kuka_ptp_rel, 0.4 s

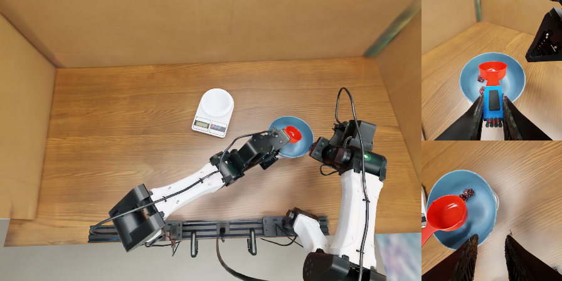R joints -23 64 59 -64 -9 10, 237 -324 198, 41 -2 -91, -47 -86 -20, 31. L joints -59 97 66 2 -1 0, 261 -186 216, 45 -75 -48, -85 -52 1, 20. Camera 31 26 908, 34 0 -94, -4 -100 -2

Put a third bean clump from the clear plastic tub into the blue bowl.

R: GRIP(31.7)
L: PTP_REL {A1 0.18, A2 2.22, A3 -2.57, A4 4.58, A5 0.31, A6 -0.13}
L: GRIP(7.7)
